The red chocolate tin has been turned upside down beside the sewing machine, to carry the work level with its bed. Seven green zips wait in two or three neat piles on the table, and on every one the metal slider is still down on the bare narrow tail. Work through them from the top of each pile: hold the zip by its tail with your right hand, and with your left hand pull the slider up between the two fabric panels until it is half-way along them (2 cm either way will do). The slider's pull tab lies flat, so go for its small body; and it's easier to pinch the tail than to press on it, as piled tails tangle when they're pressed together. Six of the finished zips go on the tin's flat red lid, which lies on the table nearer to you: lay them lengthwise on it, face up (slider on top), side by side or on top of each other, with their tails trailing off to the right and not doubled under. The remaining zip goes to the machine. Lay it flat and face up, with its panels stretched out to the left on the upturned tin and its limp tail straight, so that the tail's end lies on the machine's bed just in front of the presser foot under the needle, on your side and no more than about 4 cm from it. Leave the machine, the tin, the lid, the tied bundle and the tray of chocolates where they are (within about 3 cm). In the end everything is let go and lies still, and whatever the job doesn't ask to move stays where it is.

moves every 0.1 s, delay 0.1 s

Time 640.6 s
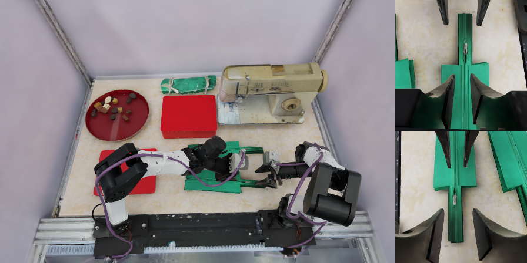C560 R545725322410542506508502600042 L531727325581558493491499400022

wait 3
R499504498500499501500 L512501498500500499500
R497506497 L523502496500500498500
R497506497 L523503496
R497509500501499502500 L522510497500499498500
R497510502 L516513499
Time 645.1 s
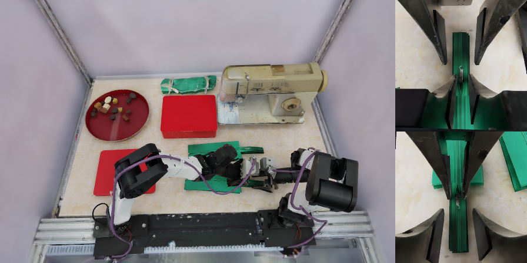C560 R544733321408540506507502600042 L543734322584554492491500400017

hold
hold
hold
L501500499
L501501499
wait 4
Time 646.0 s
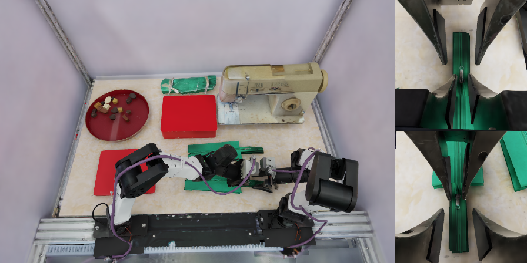C560 R544733321408540506507502600042 L543734322584553492491500400017

L500501500500500501483
L500501500500500501483
L499501500500500501491
L499501500500500501493
L499501500500500501493
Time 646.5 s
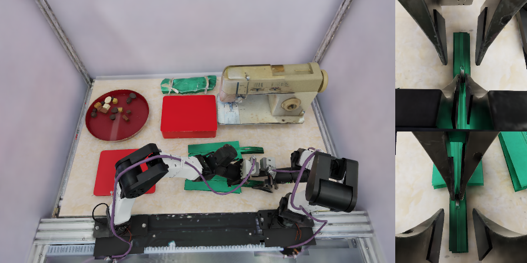C560 R544733321408540506507502600042 L543734322584553492491500400008

L499501500500500501493
L499491500
L499481500
L499482500
L499482501
L500482501
L500482501
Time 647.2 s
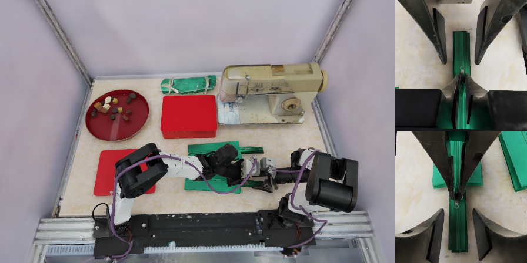C560 R544733321408540506507502600042 L543734322583555491491499400008

L501482501
L501482501
L502482502
L504483503502500496493
L505487504502500496493
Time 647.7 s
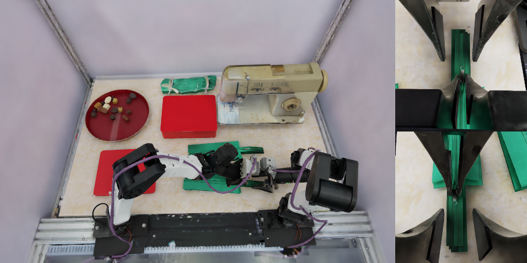C560 R544733321408540506507502600042 L542732322582556491491498400008

L504493502502500497493
L503498501
L502499501
L502499502
L502499502
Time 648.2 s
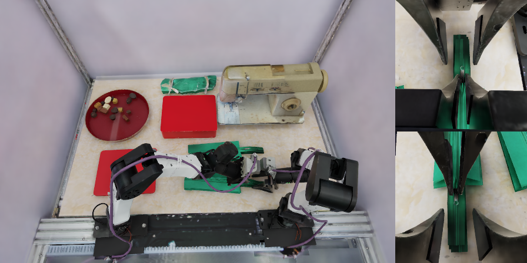C560 R544733321408540506507502600042 L543729322583555492491499400008

hold
hold
hold
L499503499
L499503499
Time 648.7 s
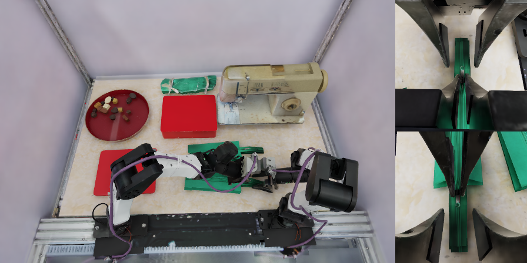C560 R544733321408540506507502600042 L543728322584553492491500400008

L499503499
L498504499
L498504500
L498504500
L498503499
L498504499
R500500500500500500460 L498503499
R500500500500500500460 L498503499
R500500500500500500470 L498503499
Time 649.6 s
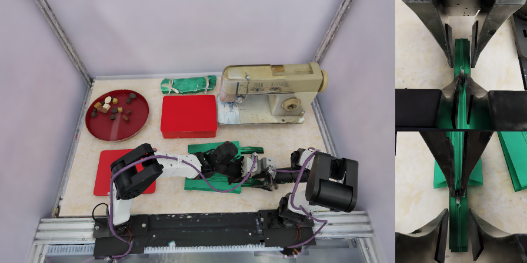C560 R544733321408540506507502600024 L543728322585553492490500400008

R500500500500500500476 L498503499
R500500500500500500476 L498503499
R500500500500500500476 L498503499
L498503500
L498503500
L498503500
L499503499
L499503499
L499503499
L498503500
L498503500
L499503500
L499503499
L499503499
L499503500
L498503500
L498503500
L499503499
L499502499
L499502500
L499502500
L499502500
L499502499
L499502499
L499502499
L499502499
L499502500
L499502500
L493502500
L487502500
R500499500 L472501501
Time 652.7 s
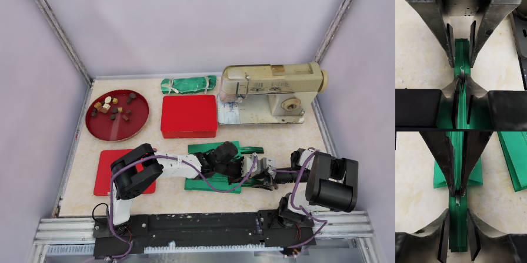C560 R544734321408540506507502600025 L543729322585553492491501400008

R500498501 L460500501
R500497502 L460498502
R500492502 L459493503
R505493502501500497490 L453492505
R508494503501499494490 L443493505498501504493
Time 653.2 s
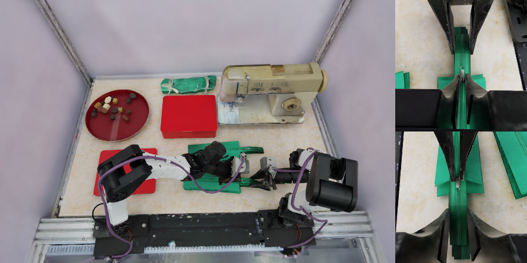C560 R541730320406534506508504600025 L534726322587549493490502401008

R510498503502498492490 L449496505498500505493
R509488504501498494490 L451485505498500503493
R508479503501499494490 L449475505
R507473503501499495490 L453469504
R506472501501499496490 L461468503
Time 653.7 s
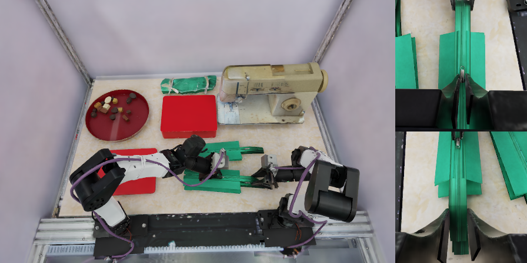C560 R542726321407536506508502600025 L514722325584553493491501400008

R505482499499499496490 L479477499
R505490499498499496490 L490485498
R505496500499499496490 L497490499
R505498502500499497490 L500491501
R505498504501500497490 L501489503
